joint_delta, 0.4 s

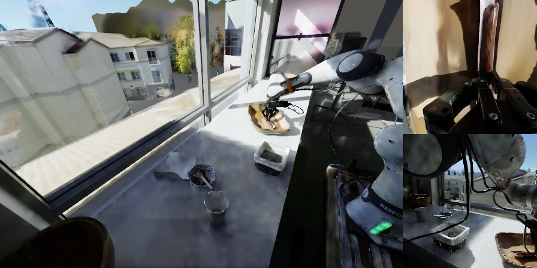R joints 109 -59 -146 -72 -34 121 26, 500 -549 34, -1 1 -100, 85 52 -1, 14. Camera 322 564 615, 50 -66 -56, -82 -57 -6

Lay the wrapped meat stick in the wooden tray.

R508489499516500498505526
